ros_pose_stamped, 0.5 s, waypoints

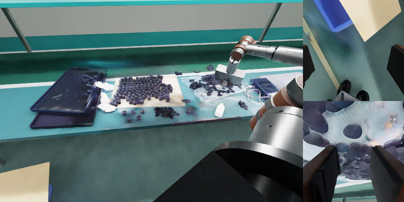R 466 -861 44, 17 -46 -87, 94 35 0, 27. L 563 459 -35, 24 2 -97, 64 -76 15, 72. Base. Head -35 43. Camera 138 -45 582, 59 -43 -68, -58 -81 0
right_pose: {position: {x: 0.4662, y: -0.8608, z: 0.0444}, orientation: {x: 0.553, y: 0.793, z: -0.145, w: 0.210}}
right_gripper: {position: 0.0269}
left_pose: {position: {x: 0.5631, y: 0.4592, z: -0.0345}, orientation: {x: 0.930, y: 0.348, z: 0.115, w: 0.035}}
left_gripper: {position: 0.0718}
base: {forward: 0.0000, left: 0.0000, turn_left: 0.000}
head: {pan: -0.619, tilt: 0.750}

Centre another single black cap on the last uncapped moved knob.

right_pose: {position: {x: 0.4658, y: -0.8610, z: 0.0295}, orientation: {x: 0.553, y: 0.793, z: -0.146, w: 0.210}}
left_pose: {position: {x: 0.5633, y: 0.4591, z: -0.0347}, orientation: {x: 0.930, y: 0.348, z: 0.115, w: 0.035}}
head: {pan: -0.616, tilt: 0.750}
